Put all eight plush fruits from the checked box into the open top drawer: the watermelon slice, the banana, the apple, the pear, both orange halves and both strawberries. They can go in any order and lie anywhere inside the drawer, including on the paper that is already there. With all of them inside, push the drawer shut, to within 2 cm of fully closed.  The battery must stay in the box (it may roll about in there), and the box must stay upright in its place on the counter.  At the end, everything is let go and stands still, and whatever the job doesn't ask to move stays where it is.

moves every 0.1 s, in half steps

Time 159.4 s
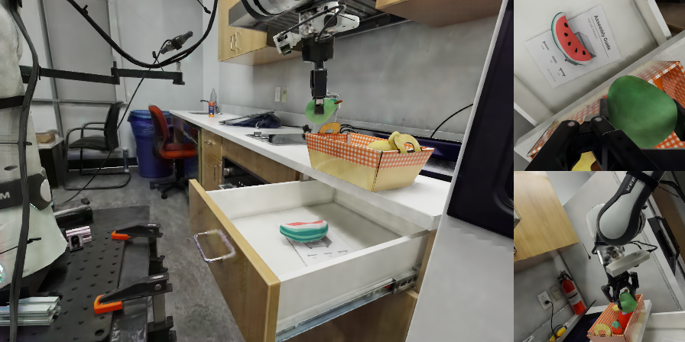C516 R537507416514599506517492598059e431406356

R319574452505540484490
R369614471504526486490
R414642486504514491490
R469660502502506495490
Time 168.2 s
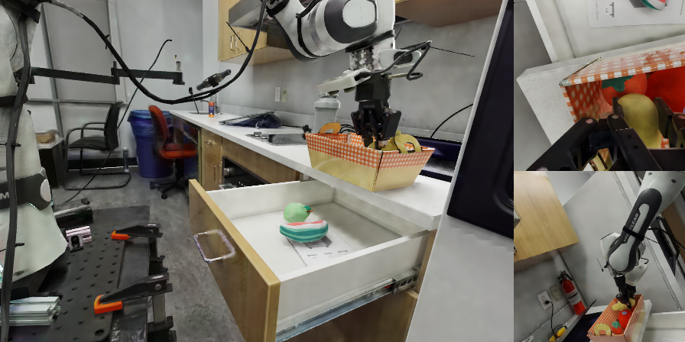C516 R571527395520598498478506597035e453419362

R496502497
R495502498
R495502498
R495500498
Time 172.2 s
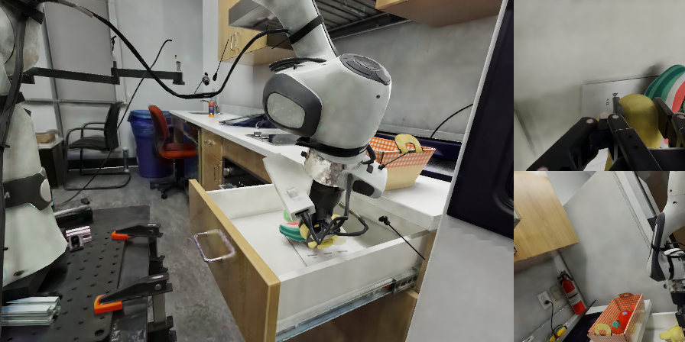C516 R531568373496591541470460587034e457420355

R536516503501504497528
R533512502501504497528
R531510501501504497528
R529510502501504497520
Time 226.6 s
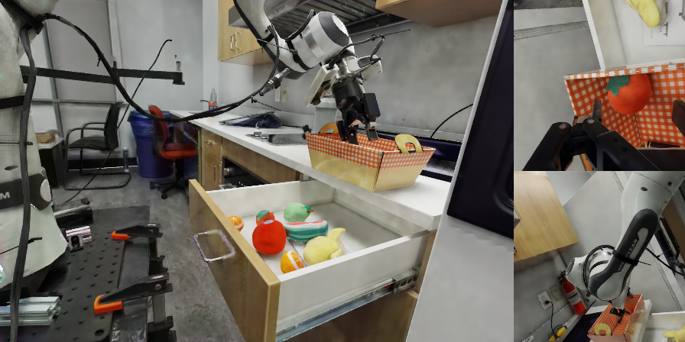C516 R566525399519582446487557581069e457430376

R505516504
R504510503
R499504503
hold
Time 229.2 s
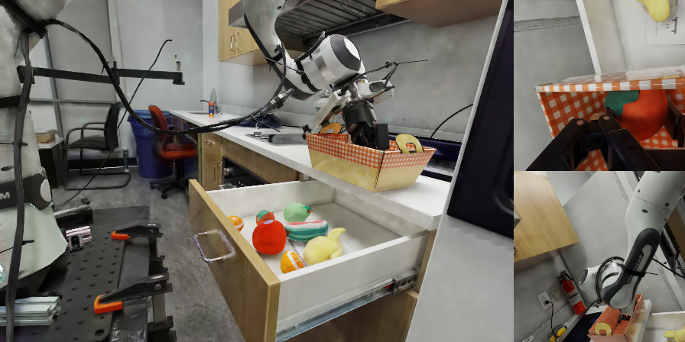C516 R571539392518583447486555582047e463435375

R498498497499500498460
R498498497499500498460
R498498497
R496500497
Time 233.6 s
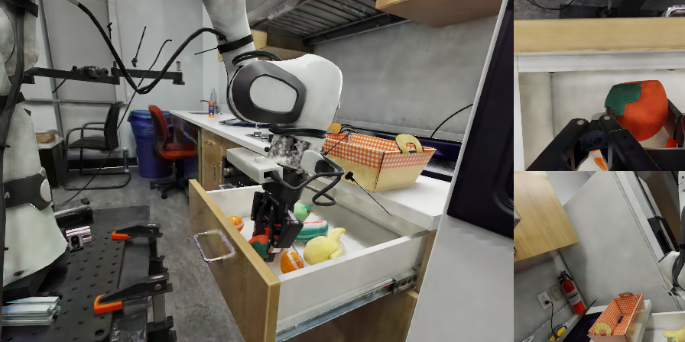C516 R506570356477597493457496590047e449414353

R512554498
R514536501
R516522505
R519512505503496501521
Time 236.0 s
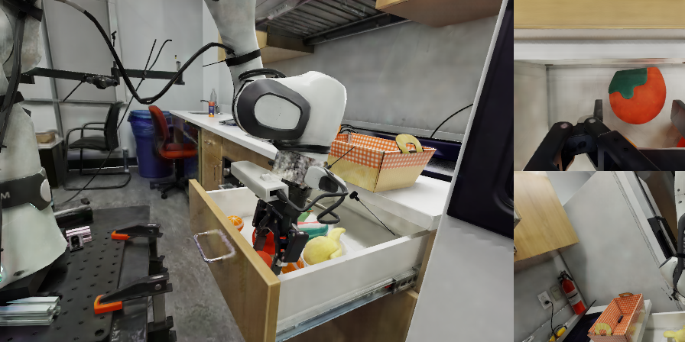C516 R508575357476597494456494590067e453417353

R528382505
R528356509
R525342509
R491356525494500494460
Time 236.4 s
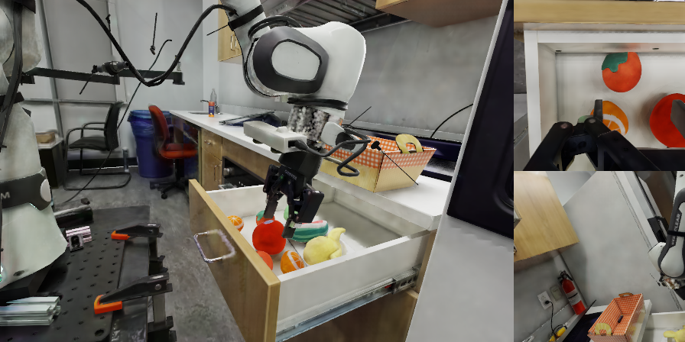C516 R513555360475597496456492589066e443411350

R460376543491500489460
R432422554491500484460
R412460556490500483460
R403484552491500484460
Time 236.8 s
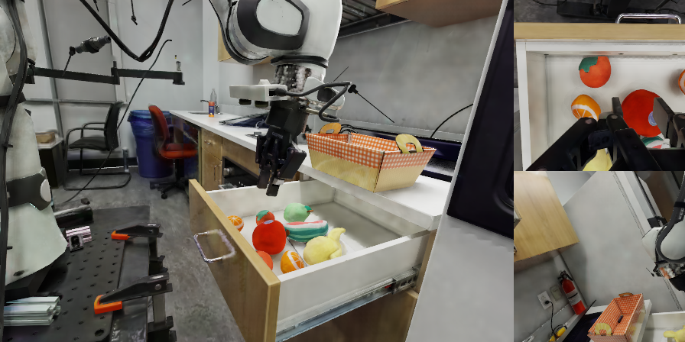C516 R505542368480598494454496589031e428404347

R429498533494502485464
R434502533495502482474
R435504536495502482484
R427504546494500481493
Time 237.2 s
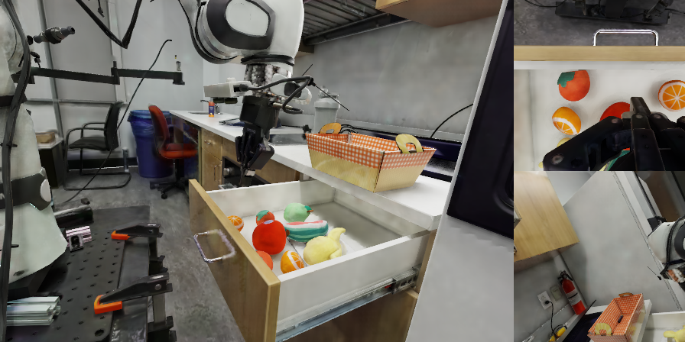C516 R495542374484598491454500589000e420402346

R441504538495500482500
R437502540496500481500
R436502541498502480500
R428502547498502480500
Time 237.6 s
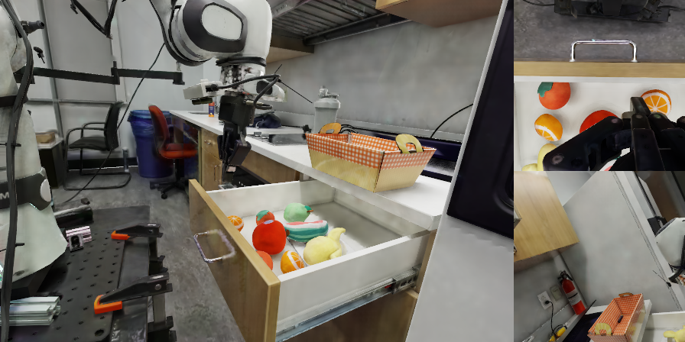C516 R485543381489599490454504589000e413401344

R441500538497500483500
R439500539497500483500
R437500542498500480500
R429502549498500480500
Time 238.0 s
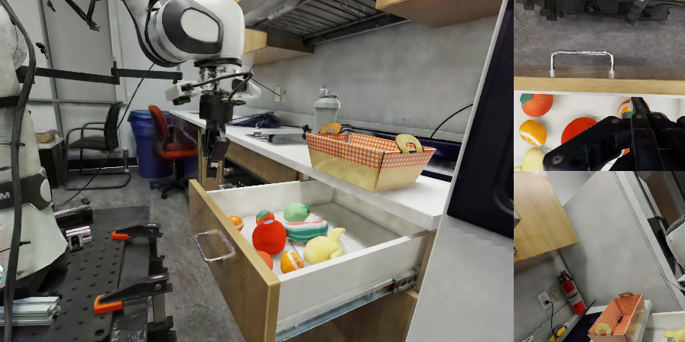C516 R475543388494599488454508588000e406401343

R442502540499500482500
R440500540499500482500
R439500543499502482500
R430500551500500479500
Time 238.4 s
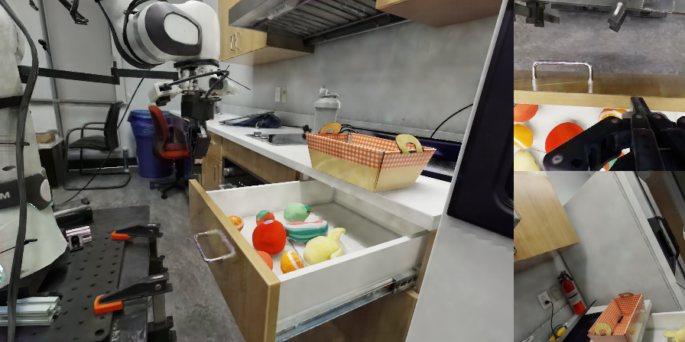C516 R467543394499599486454512588000e402401342

R445502540499500482500
R445516540502500483500
R446532539502500483500
R452538536500500484500
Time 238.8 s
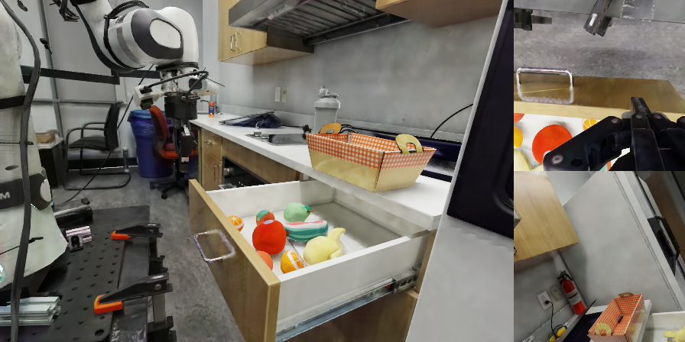C516 R457544400506599485455516588000e398401343

R461562529500500488500
R474582524503500494500
R486582517
R497588515
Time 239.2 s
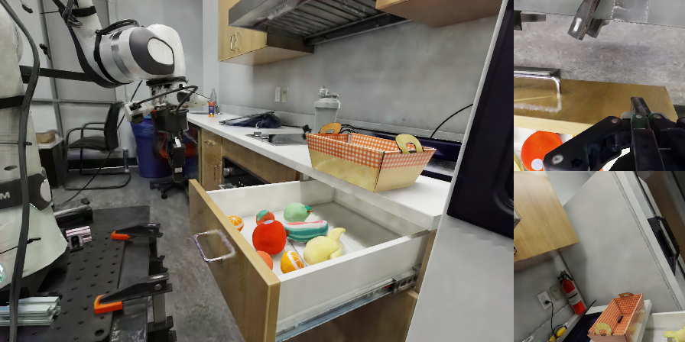C516 R454552402511598484455519587000e402401348

R505590518
R521570529
R533552543505504504500
R546532554506502503500
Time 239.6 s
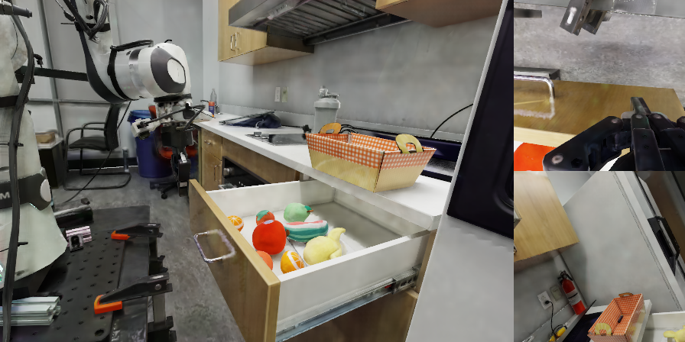C516 R456561402512598484455520587000e416403356

R557522557507502501500
R568518556508502498500
R582518557509500495500
R582514557510500494500
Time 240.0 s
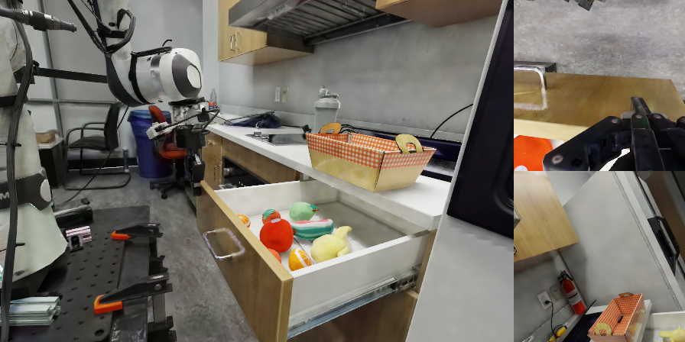C516 R464562408512598485456519588000e424405359

R592514561512500493500
R594516562512500493500
R585518558513500495500
R588520558516500491500
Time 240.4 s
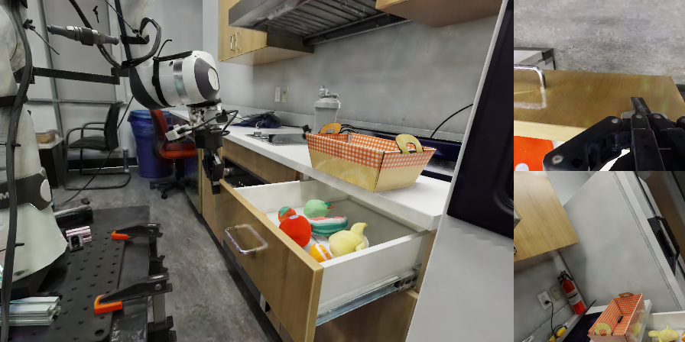C516 R477563414516598488456517588000e432408362

R590524562516500488500
R581524558516498488500
R583526561516498488500
R585528565518498487500
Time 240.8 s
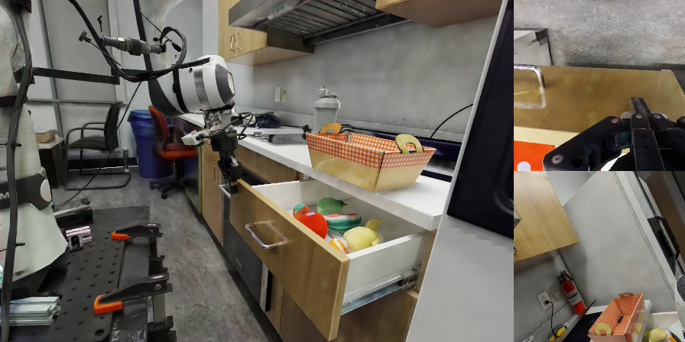C516 R489564419521597494456515589000e438411364

R575526561516498488500
R577530564517498486500
R581534567517498486500
R572536563517498486500
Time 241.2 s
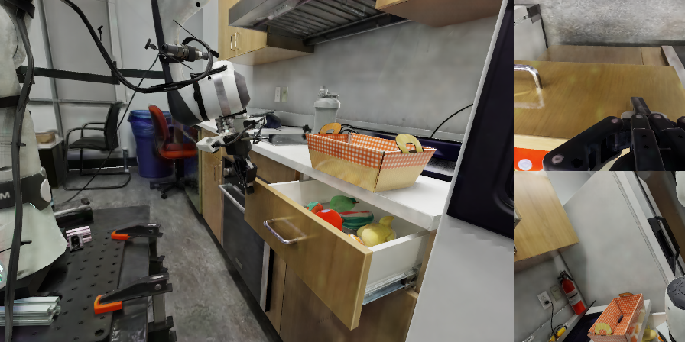C516 R499565424528596499457513589000e443415367

R576542565517496486500
R578546566519496485500
R569546562517496486500
R569552562517496486500
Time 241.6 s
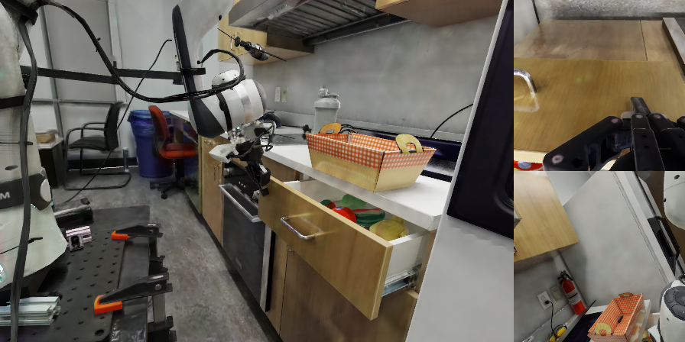C516 R511568429536593506458511590000e448420372

R572558563517496486500
R563558559514494488500
R564566560513494490500
R564572560513494490500
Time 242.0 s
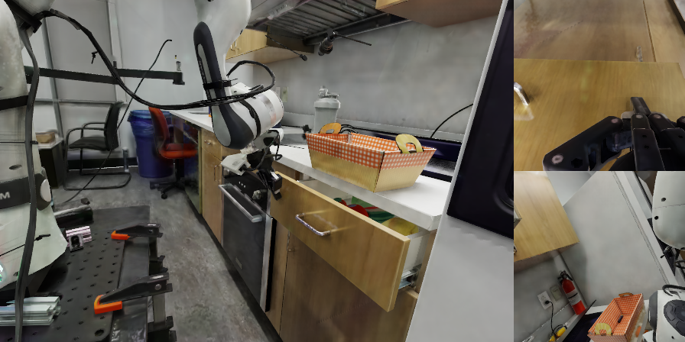C516 R522574435545589512458509590000e453429380

R555568556512494493500
R552568551510496494500
R546564545510496497500
R538558538510496497500
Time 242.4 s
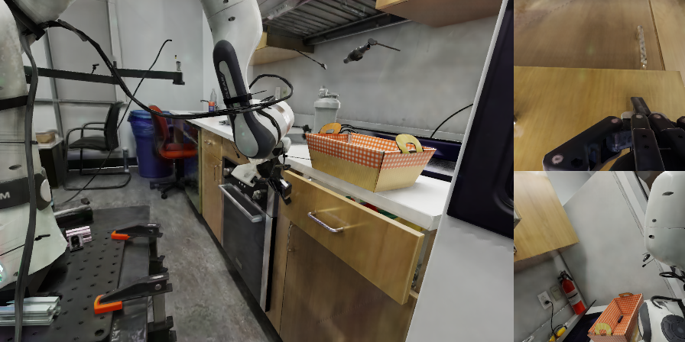C516 R531580441550585515458508590000e458437384

R521548529507496501500
R516542525505496502500
R511540524
R508538523502496503500
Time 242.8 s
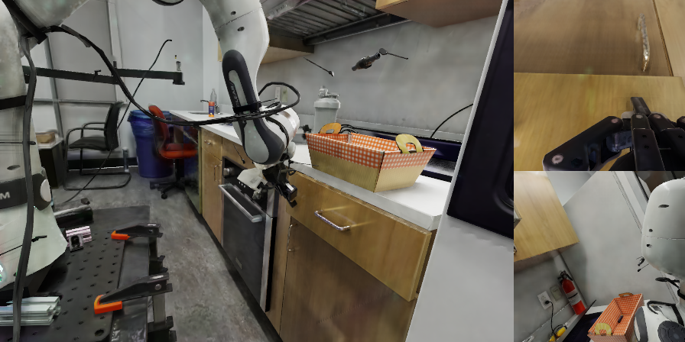C516 R536582443551584517458507591000e461442384

R506536522500496504500
R505536520500496504500
R505536518500494504500
R504536516500494504500
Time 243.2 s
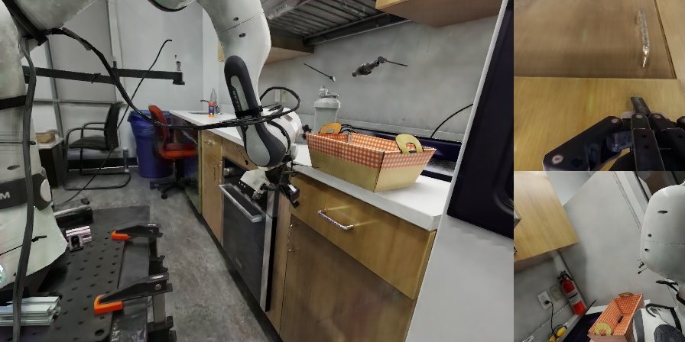C516 R538583445552584517459507591000e462444385

R503534514498494505500
R500532512498494505500
R494530510498492505500
R491528508498492505500
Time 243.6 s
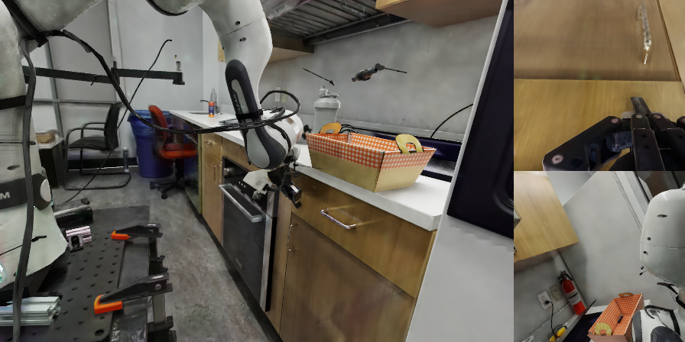C516 R540584446552584517460507591000e463446386

R488528507498492505500
R487526505499492507500
R487526505501492506500
R487524505500494504500
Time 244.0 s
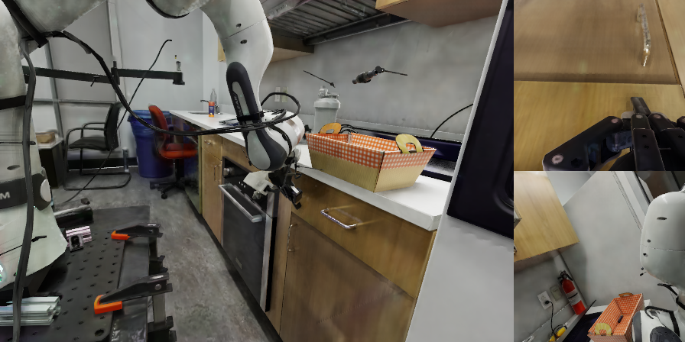C516 R540585446551584517459507591000e463447386

R486520503500496504500
R488512502
R491504500
R496496500
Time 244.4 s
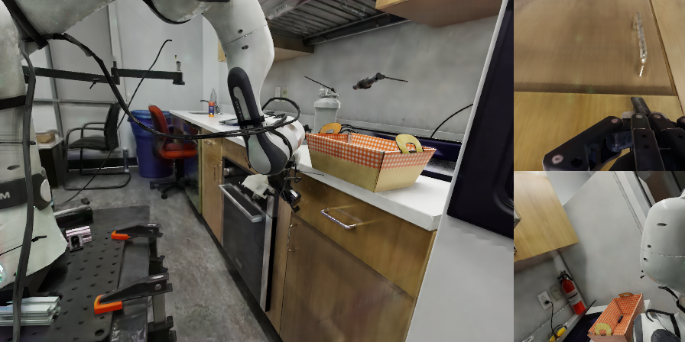C516 R539588447549585518457505590000e464449386

R497494499
R497494499
R497494499
R498494497
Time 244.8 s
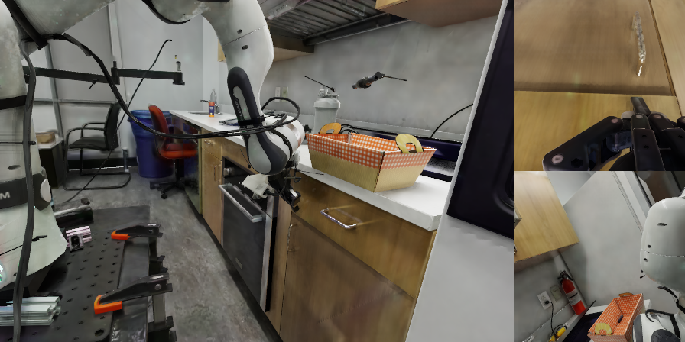C516 R539588447549585518456506590000e464449387

R498494497
R498494497
R498494497
R498496497
R498496497
R497498495
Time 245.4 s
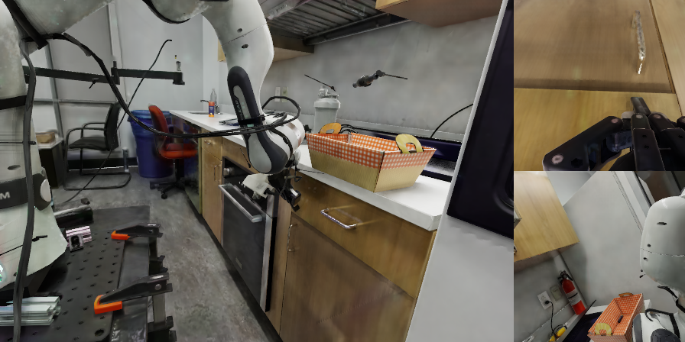C516 R539588447549585518456506590000e464449387

R497500495
R497500495
hold
hold
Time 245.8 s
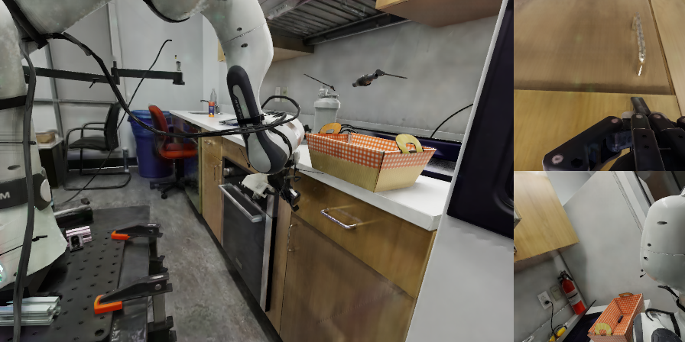C516 R538588447549585518456506590000e464448387

hold
hold
hold
R493490495498500501540
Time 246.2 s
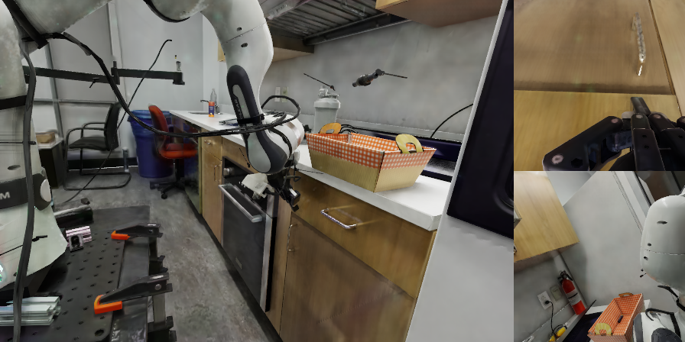C516 R538587447549585518457506590001e463448386

R482480489497500504540
R458452478496500509540
R437428469493498513540
R418410461494496517540
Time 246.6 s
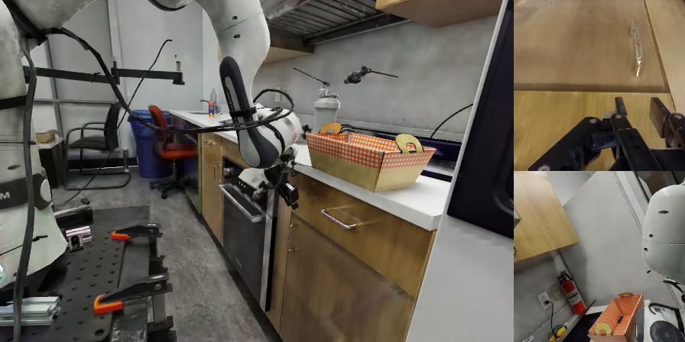C516 R534582444546587517458505591034e461442384

R407400453492496518540
R410406454492496518540
R416416457493496516540
R439438461492496511532
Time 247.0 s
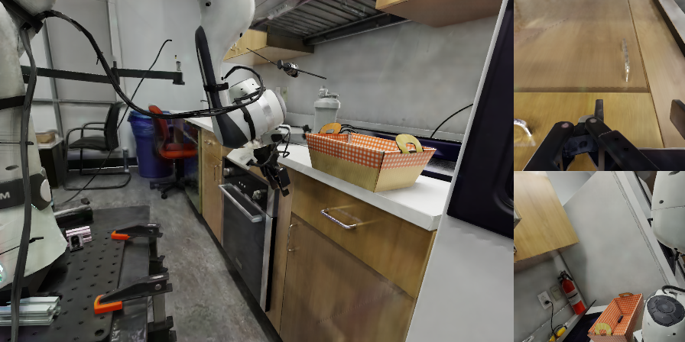C516 R522569440538591515457503590071e454428377

R455456465493496508523
R476474477494496506514
R489488488496498505505
R497494495
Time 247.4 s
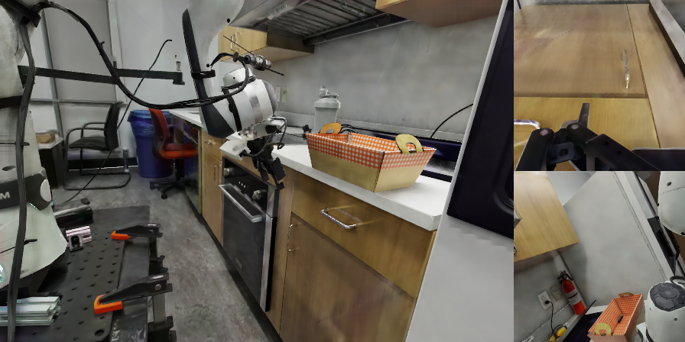C516 R517565436536592513457504590089e451422372

hold
R505498502
R508496502
R508496502
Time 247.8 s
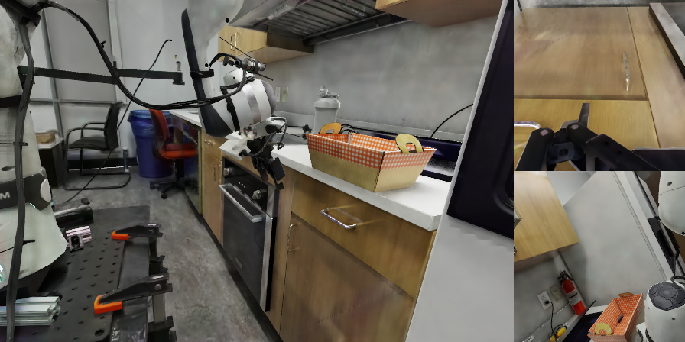C516 R517565436535593513456504590089e451422371

R506498503
R504498503
R504500503
R504500503
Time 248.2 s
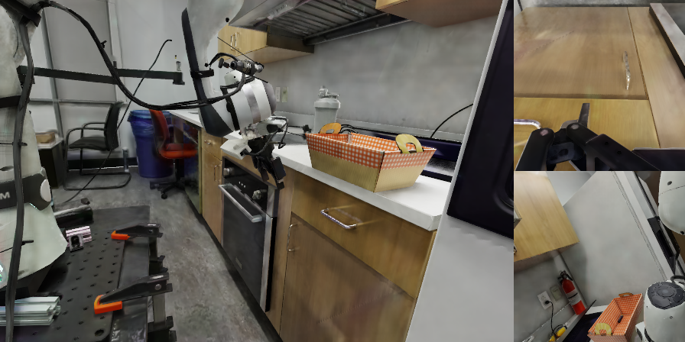C516 R518565436535593513456504590089e451422371

R504500503
R504500503
hold
hold
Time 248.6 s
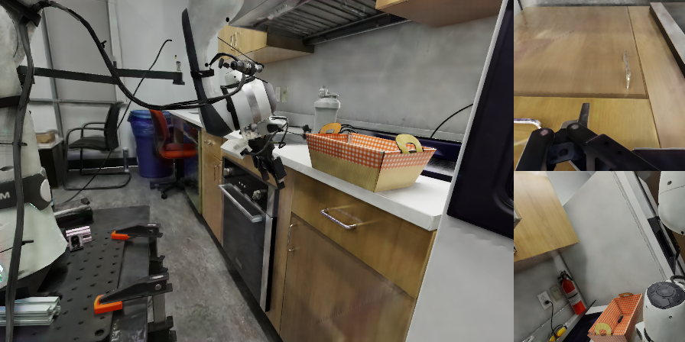C516 R518565436535593513456504590089e451422371

hold
hold
hold
hold
